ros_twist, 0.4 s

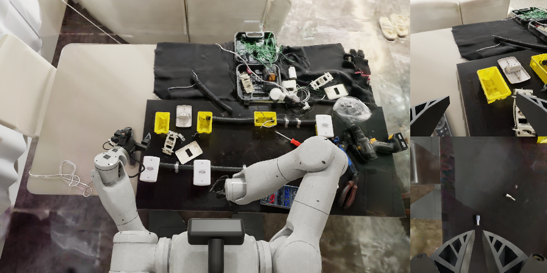R 212 -107 43, 0 0 -100, 100 4 0, 10. L 462 311 183, 77 -22 -60, -26 -96 1, 90. Camera 57 28 1248, 35 0 -94, 2 -100 1

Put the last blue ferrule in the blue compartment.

right_twist: {linear: {x: -0.002, y: 0.001, z: -0.003}, angular: {x: 0.00, y: 0.00, z: 0.01}}
right_gripper: {position: 0.010}
left_twist: {linear: {x: 0.000, y: 0.000, z: 0.000}, angular: {x: 0.00, y: 0.00, z: 0.00}}
left_gripper: {position: 0.090}
